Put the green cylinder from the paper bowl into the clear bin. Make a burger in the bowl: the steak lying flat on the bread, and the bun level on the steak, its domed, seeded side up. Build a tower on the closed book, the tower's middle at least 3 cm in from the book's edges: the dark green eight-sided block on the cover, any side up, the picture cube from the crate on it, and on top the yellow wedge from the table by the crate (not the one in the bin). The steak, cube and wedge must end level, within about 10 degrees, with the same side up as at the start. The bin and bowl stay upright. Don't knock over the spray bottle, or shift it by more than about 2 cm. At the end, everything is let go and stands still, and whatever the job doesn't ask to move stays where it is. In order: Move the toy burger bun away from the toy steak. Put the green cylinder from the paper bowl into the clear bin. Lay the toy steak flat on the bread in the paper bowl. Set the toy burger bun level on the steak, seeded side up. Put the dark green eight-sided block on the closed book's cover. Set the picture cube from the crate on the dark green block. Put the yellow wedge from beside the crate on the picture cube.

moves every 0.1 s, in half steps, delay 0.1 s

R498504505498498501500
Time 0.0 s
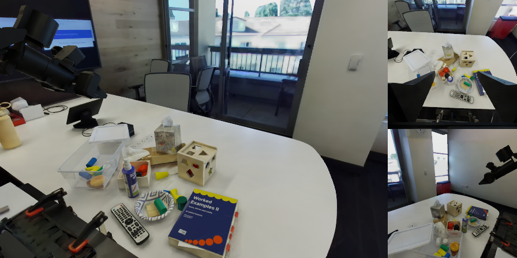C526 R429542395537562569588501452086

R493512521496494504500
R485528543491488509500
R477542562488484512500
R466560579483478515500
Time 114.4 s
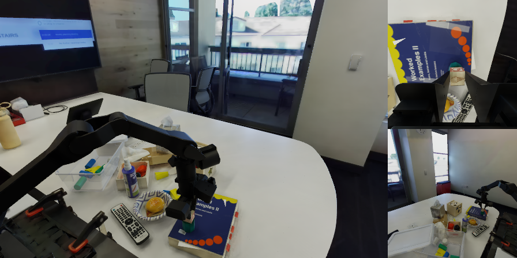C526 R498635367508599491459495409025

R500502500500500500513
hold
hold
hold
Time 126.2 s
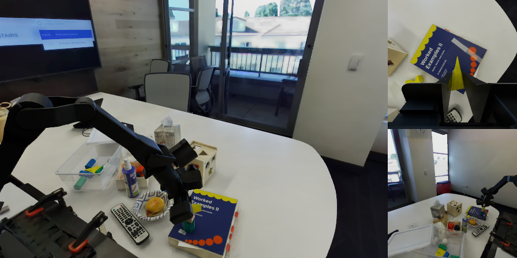C526 R498629369542590512513507401016

hold
hold
R500502500500500500527
R500502500500500500527
R499502498500500500518
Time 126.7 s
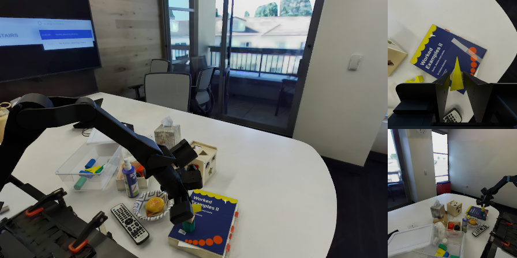C526 R498629369542590512513507401034

hold
hold
hold
hold
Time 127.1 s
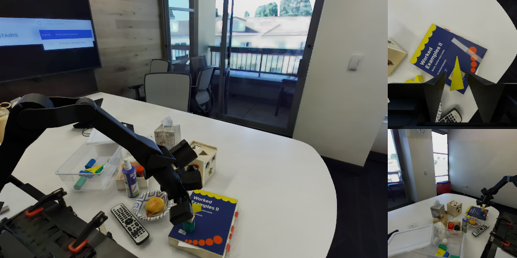C526 R498629369541590512513507401041

hold
R495488498
R490478498
R487472497
R489480496
R492484497500500500540
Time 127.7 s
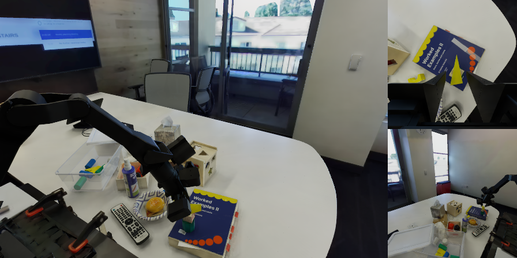C526 R496625368541590512513507401041

R492484497500500500540
R495490498500500500531
R497496499500500500509
hold
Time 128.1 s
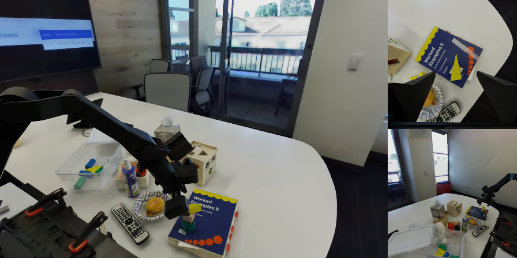C526 R495623368541590512513507401084

hold
R495470498
R479406493
R458356487
R457374485
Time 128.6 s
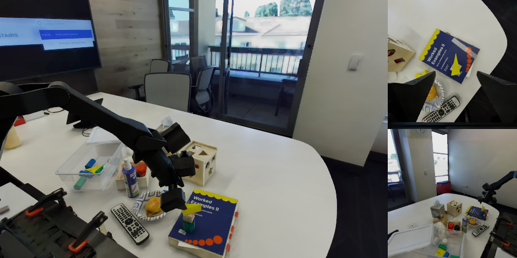C526 R492611367541590512513507401084

R476440492
R494488496
hold
hold
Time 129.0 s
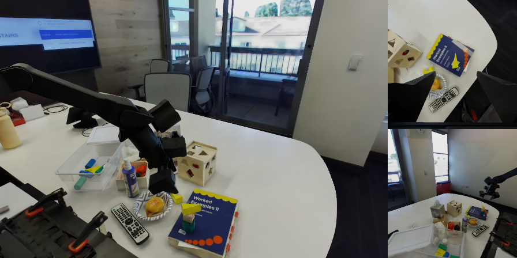C526 R488599366541590513513508401084

hold
R498502505500498500500
R497502521496488497500
R491502540493476495500
R486500563491462491500
R479500579489452487500
R471502595488444486500
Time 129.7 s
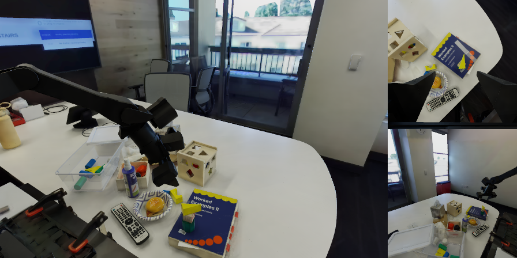C526 R486600373542589515527503404084

R460502609487436482500
R447502618485430478500
R435502626486426476500
R425502628485422474500
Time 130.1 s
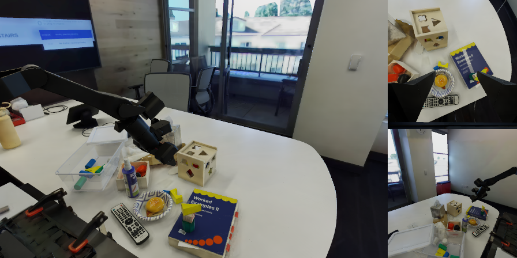C526 R476600398544585528570488429084

R410502629486420471500
R398502624487420469500
R391502618488422466500
R384502608488424466500
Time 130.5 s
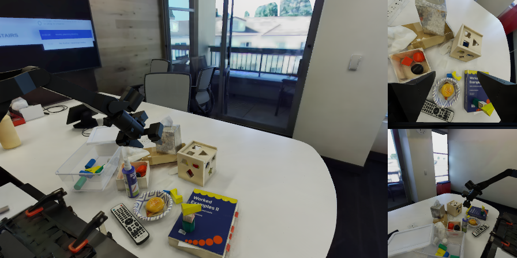C526 R457601423540580544591466478084

R381500599489428465500
R379498589493432468500
R383498575494438470500
R392498562495444471500
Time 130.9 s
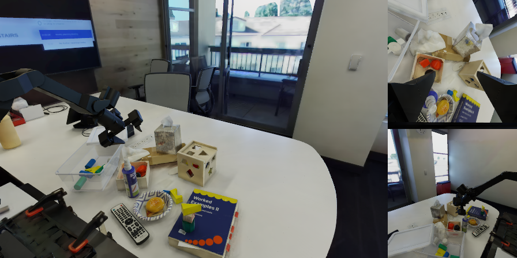C526 R433601442533575557581446524084

R406498549498452474500
R422498536499462480500
R441500525499474485500
R464502513500486491500
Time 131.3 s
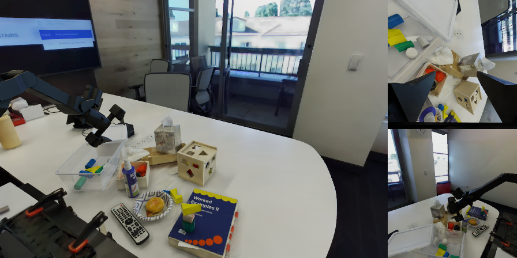C526 R414601451525572565560436548084

R489500505500494496500
hold
hold
hold
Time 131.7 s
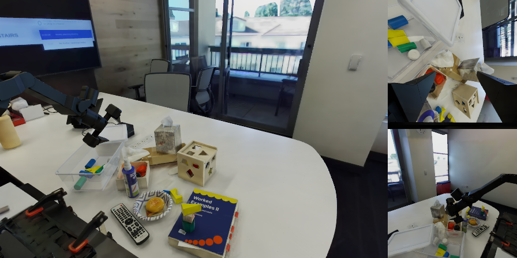C526 R412602452524571566556434550084

hold
R492514511501494497500
R472548534499482489500
R449596554499466480500
R428630562501454475500
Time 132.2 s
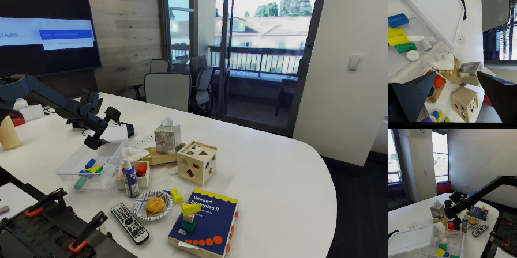C526 R410605455524570567552432552084

R420642551500452473500
R428622535501460475500
R452580519503474483500
R481534507501490493500
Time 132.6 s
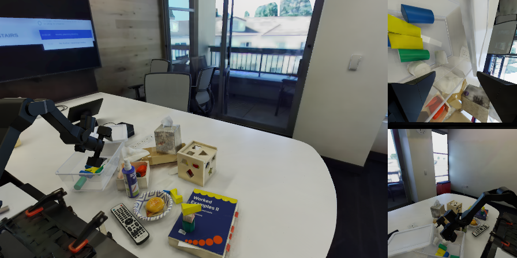C526 R394634465513567573518426565084

R499506503
hold
hold
hold
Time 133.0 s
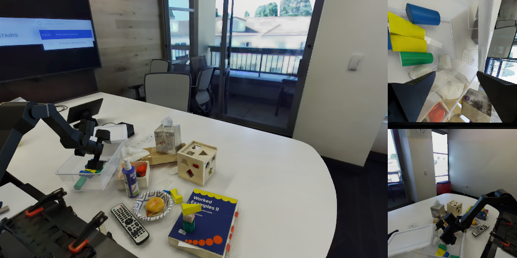C526 R392636466512566574515425565084

hold
R500502500500500500460
R499508498500500500460
R497512499500498500460
R500512500500500500460
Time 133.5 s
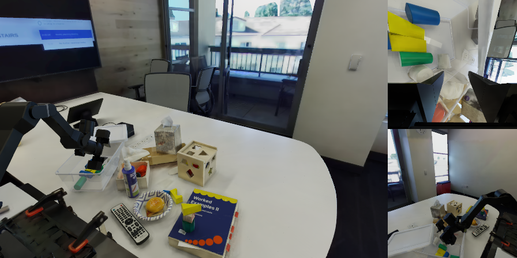C526 R392636466512566574515425565049

R499512498500500500473
R502510499500500500487
R503514510
R506518517
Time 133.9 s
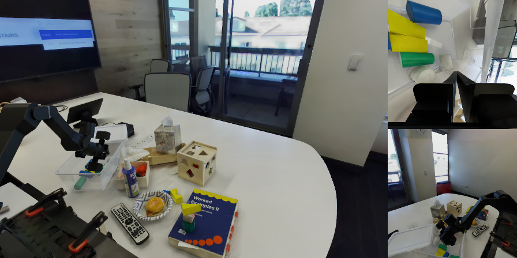C526 R393639466512566574515425564000

R507516519
R506514517
R508512516
R505512515
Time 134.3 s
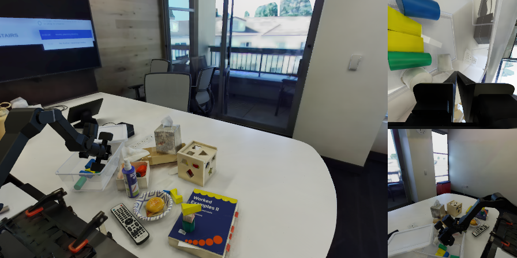C526 R394641469512566574515425564000

R504512513
R504512512
R504510509
R503508510
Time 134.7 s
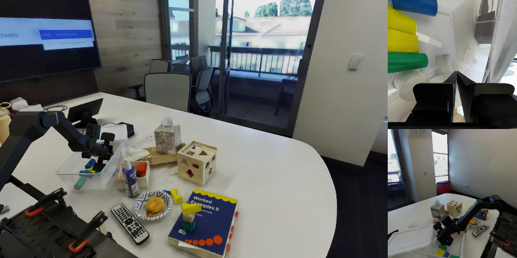C526 R395644472512566574515425564000

R502508508
R503508505
R504506507
R502504504
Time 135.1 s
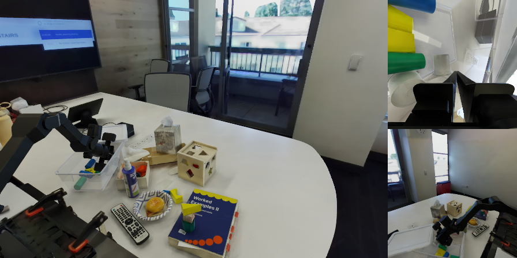C526 R395645474512566574515425564000

R499506503
R500508500
R500512500
R500512500
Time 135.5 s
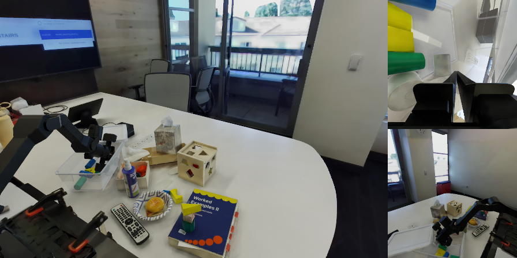C526 R396646474512566574515425565000

R500510500
R500510500
R500510500
R500510500
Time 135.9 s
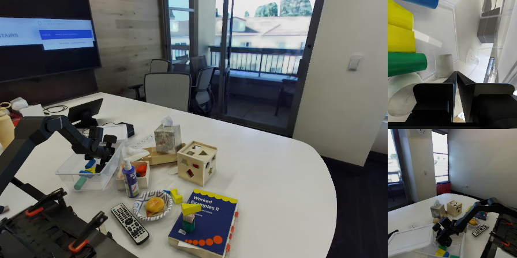C526 R396648474512566574515425565000

R500506500
R500504500
hold
hold
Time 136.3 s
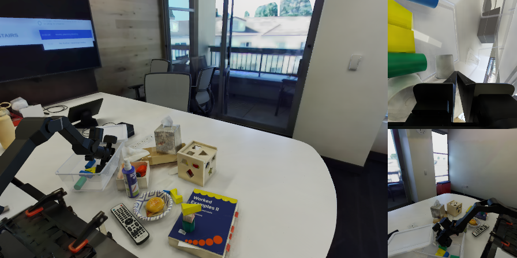C526 R396649474512566574515425564000

R501504497
R501504497
hold
R499504498
hold
R499504498
R499502498
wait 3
R496502488
R493502477
R490500471
R492502475
R495500489
